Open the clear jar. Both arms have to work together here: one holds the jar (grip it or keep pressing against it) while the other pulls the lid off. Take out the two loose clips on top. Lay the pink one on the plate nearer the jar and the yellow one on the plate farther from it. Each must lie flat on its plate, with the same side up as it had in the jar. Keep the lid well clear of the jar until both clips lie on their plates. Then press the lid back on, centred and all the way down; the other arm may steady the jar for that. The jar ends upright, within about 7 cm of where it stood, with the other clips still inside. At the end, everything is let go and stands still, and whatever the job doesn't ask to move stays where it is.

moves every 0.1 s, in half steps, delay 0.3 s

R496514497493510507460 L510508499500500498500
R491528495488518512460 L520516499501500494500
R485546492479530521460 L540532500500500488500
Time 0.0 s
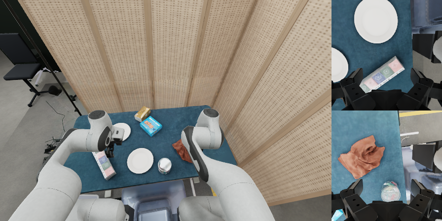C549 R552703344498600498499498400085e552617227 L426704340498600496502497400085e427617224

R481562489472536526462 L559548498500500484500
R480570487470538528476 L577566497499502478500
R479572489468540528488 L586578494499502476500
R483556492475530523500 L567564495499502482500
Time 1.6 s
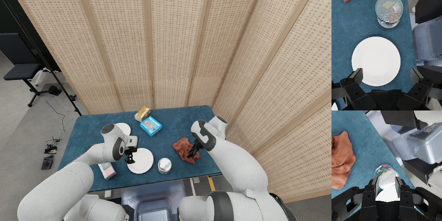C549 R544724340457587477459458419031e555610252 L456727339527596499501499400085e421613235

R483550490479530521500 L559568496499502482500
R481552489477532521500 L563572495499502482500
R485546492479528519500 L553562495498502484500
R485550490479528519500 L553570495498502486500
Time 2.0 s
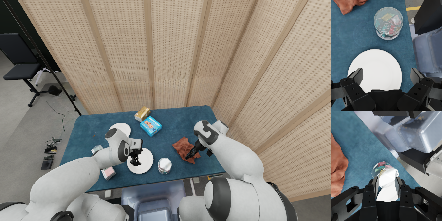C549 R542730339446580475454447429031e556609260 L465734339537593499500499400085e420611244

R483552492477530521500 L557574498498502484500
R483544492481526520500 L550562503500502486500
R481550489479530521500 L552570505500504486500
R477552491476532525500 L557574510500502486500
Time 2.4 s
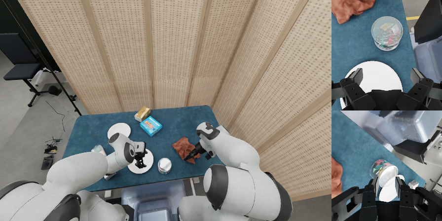C549 R540736338436573476450436441031e557609267 L474742338546589499500499400085e422609255

R481542491481526522500 L545562512500502488500
R479546489481528524500 L543568510499502490500
R475548492478530525500 L545568510500502488500
R469552494476536529500 L545564508500502488500
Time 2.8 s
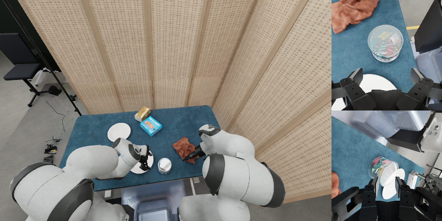C549 R538742338426565480448427456031e558610276 L482749337554584499499500400085e428609266

R469556492475536531500 L542560506497502490500
R477546491482528524500 L529546506497502493500
R479544493483524522500 L519530507
R478536497485524520500 L513518506
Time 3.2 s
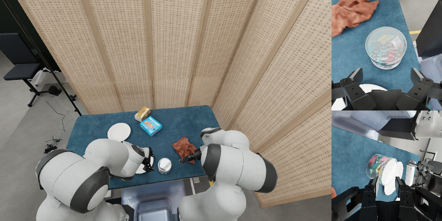C549 R533748338416553487452416475031e559613287 L488757337559580499499500400085e436611277

R478528501487524520500 L510510503
R482524501490520517500 L510508501
R484522502492516515500 L508508499
R486520502492516513500 L506510499
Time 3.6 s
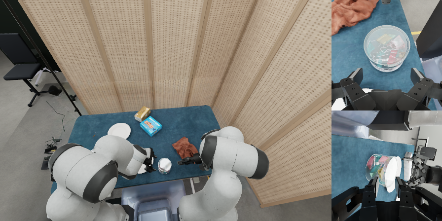C549 R531753337411545492456411486031e560617296 L490760338560580498498499400085e439613281

R483520504494516513500 L504510501
R481520503494516513500 L502508502
R482522501492514513500 L500504502
R484518500494510511500
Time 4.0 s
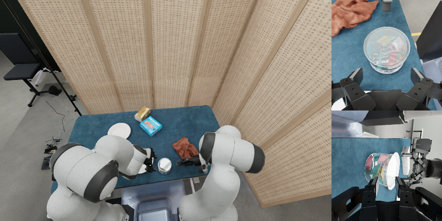C549 R529756337408540497460408495031e561619301 L491760338561579498498499400085e440613281

R488514500497508510500
R492508503501506506500
R493506505501504506500
R495504505501504504500
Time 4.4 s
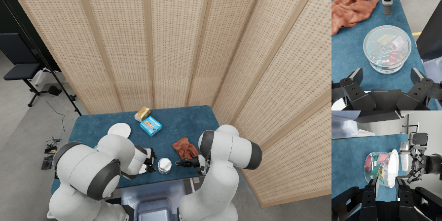C549 R527758336407536500464407501031e561621304 L491762338561579498498499400085e441614283

R495504505
R495506503
R498506502
R498504500
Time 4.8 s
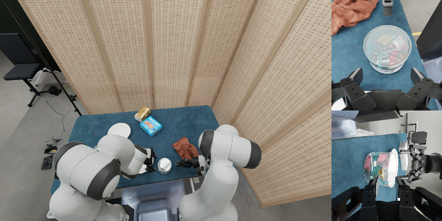C549 R527758337407536501464407501031e562622305 L491762338561579498498499400085e441614283

hold
hold
hold
hold
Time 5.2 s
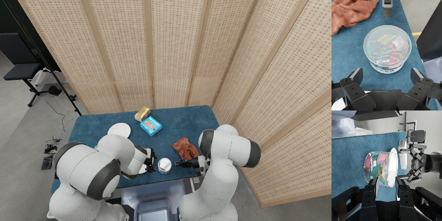C549 R526758337406534503466406501031e562623306 L491762338561579498498499400085e441614283

hold
hold
hold
R484504498 L504506499
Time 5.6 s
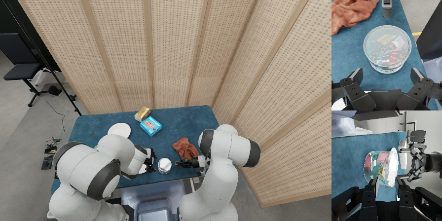C549 R526759337406534503466406501031e562623306 L491762338561579498498499400085e441614283

R468512496 L508514499
R469512494 L508514499
R465516489 L510526497
R468520485 L512538498
R476518486 L510538497
R478518485 L512544500
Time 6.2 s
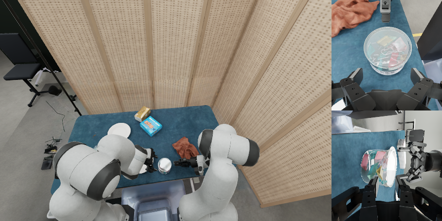C549 R523759338406533503467406501031e562623307 L492761338562579499498500400085e441614283

R482518485501498494500 L514544502
R484518486501498494500 L515544506
R486516486501498494500 L513540506
R490514484499498494500 L513540506
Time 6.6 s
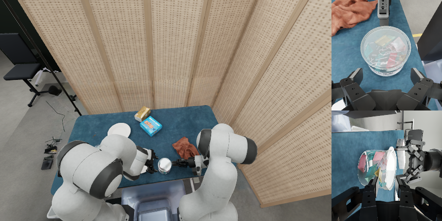C549 R520759338405532503468405501031e561624309 L492764337562578499499500400085e443614284

R492514485499498494500 L512540504
R496512485499498494500 L514540504
R496512487501498494500 L512538504
R496512487501498494500 L510532503
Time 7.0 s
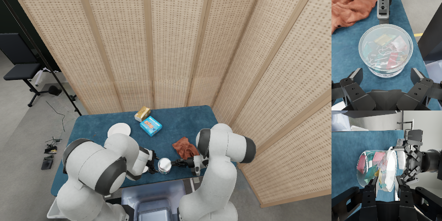C549 R518760338405531503469405501031e560625309 L494766337562578499498500400085e445616287

R496510487501498494500 L508528503
R497506490 L508524503
R499502494 L506522503
L506522503
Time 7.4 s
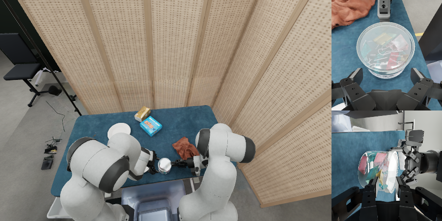C549 R518761337406533503467405501031e560625310 L495768337562579499498500400085e447617288

R504496503 L506520503
R506496503 L501518504
R504494503 L499510504
R500494502 L497504504
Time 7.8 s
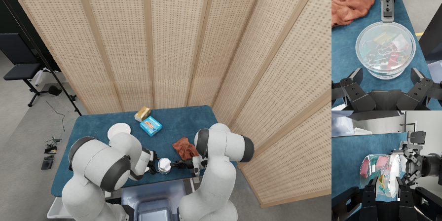C549 R517762336406534502466406500031e559625310 L495770337561579498498500400085e448618290

R498494502 L497498504
R498494500 L498494502
R498494502 L496492501
R498494502 L496492501
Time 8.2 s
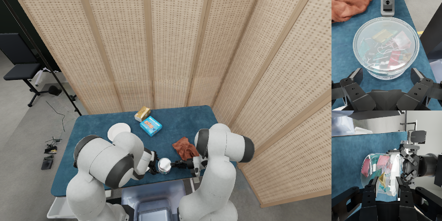C549 R518762336406534502466406501031e559625310 L496772338561579497497499400085e450619292

R498494502 L496494499
R498494500 L498494500
R498494500 L498494498
R498496500 L500494498
L500494498
L500494498
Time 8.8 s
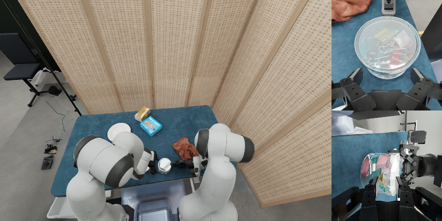C549 R518762337406534502466406500031e559625309 L495772338561579498498499400085e450619292

L498494498
L498494498
L496496497
R500500500498500500469 L501498494
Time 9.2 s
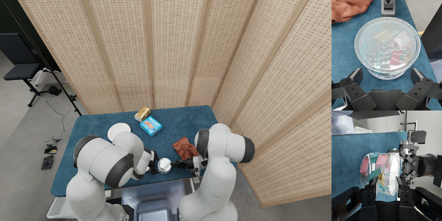C549 R518762337406534502466406500031e559624309 L496772338561579498498499400085e450619292

R500500500498500500469 L505500495
R500500500498500500470 L511502493
R500500500498500500485 L515502496
R502500500498500500487 L510502497
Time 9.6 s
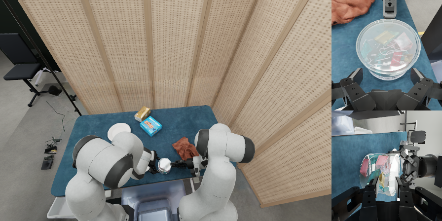C549 R518762336406534502466406500015e559624309 L496771338561579498498500400085e449619291

R502500500498500500487 L508502499
R502500500500500500487 L506502501
L506502501
L506502501500500500488
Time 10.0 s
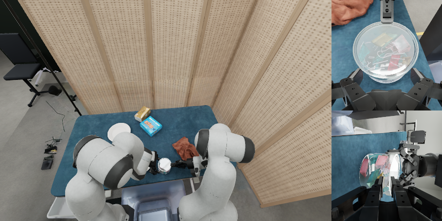C549 R518762336406534502466406501013e559624309 L497771337561579498497499400085e449619291

L504502501500500500488
L504502501500500500489
L507504497500502500494
L507504497500502500494
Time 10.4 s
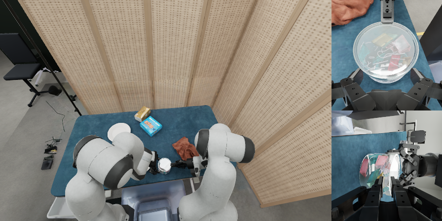C549 R518761336406534502466406501013e559624309 L497771338561579499498500400079e449619291

L507504497500502500494
L507504497
L507504497
L507504497
L506504499
L506504499
L504504499
R500492500 L504504499
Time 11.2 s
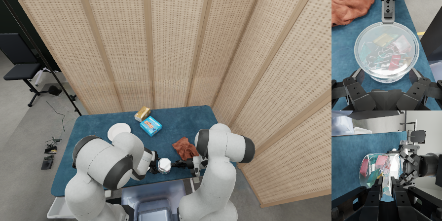C549 R518762336406534502466406501013e559624309 L497771338561579499498500400079e449619291

R500482500 L504504499
R500472502 L504504499
R498462502 L504504499
R506452501 L502504500
R512444502 L500504500
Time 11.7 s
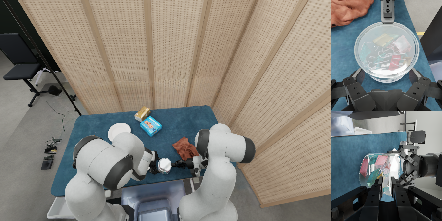C549 R518761336406534502466406500013e559624308 L497771338561579499497500400079e450619290

R516440500 L496504499
R516448500 L494504501
R521460495 L489504505
R523474491 L487504504
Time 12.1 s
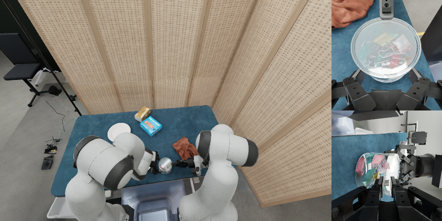C549 R519758337406535502465406500013e559621304 L499771337562579498497500400079e450619291

R524482489 L487504504
R524484489 L487504504
R524486489 L489504505
R523484491 L489504505
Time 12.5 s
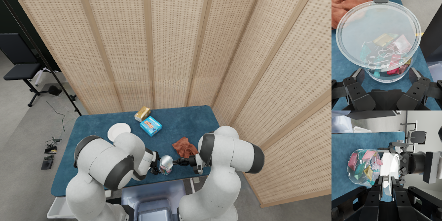C549 R521753338406535502465406499013e560618299 L499771337562579498496500400079e450619291

R519486493 L489504505
R513486496 L489504505
R509488495 L489504505
R507490495 L489504505
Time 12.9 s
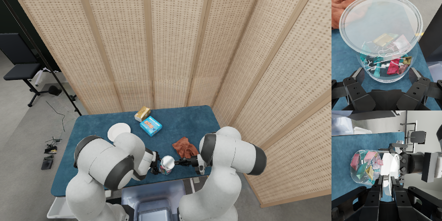C549 R524752337406535503465406499013e561618298 L499771337562579498496500400079e450619291

R505490495 L489504505
R505492495 L489504505
R505492497 L489504505
R505494497 L489504505
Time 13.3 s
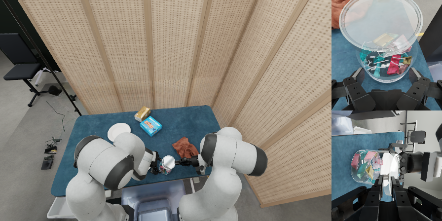C549 R524751337406535503465406499013e561618298 L499771337562579498496500400079e450619291

R502496498 L490504503
L490504503
L490504503
L490504503
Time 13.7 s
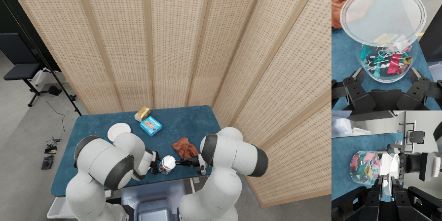C549 R525750336406534502466406500013e561617297 L499771337562578498497500400079e450619291

L490504503
L490504503
L490504503
L490504503
L490504503
R516496500 L490504503500498502514
R532490501 L490504503500498502506
R560482502 L479504503500498502506
R582474506 L471500504
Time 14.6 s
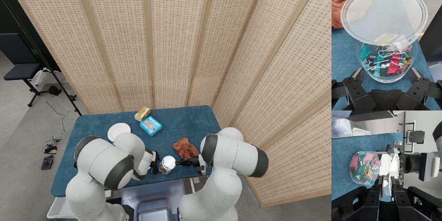C549 R525750336406534502466406501013e561617297 L499771337562578498497500400079e450619291

R587474512 L473490506
R595478515 L477472503
R595482515 L480456499
R599486514 L480444495503506496500
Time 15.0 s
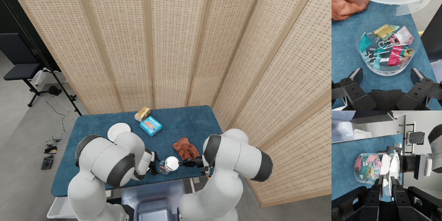C549 R532748334406534502466406500013e563617294 L495774338560580498499498400085e451620293

R601492512 L485418492503506496500
R606500511 L489396490501504496500
R606506511 L493378489
R608516509 L498382486500506502500
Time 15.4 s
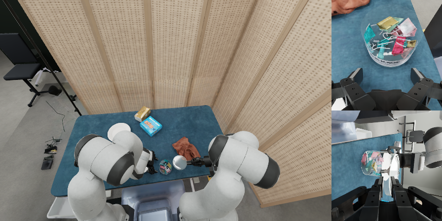C549 R548743335406534504466406500013e568616292 L491773339559580499499499400085e448619292

R608522509494496501490 L500392484499508510500
R600528508493496503490 L503410482498510514500
R588530508495494503490 L511424481494514525460
R576530507495494503490 L517434478491518535460
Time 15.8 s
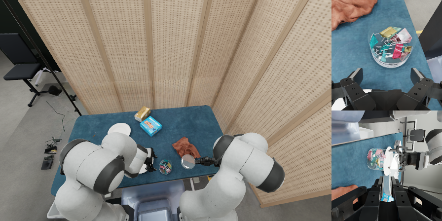C549 R560741335406535505465406499013e571617292 L490764340559581497497498400085e443615285

R551530507498494502490 L534444476490520543460
R533528507500494502490 L549450481492520545460
R517524506500494502490 L561458484492522545474
R511522506502492502490 L563466485490520541484
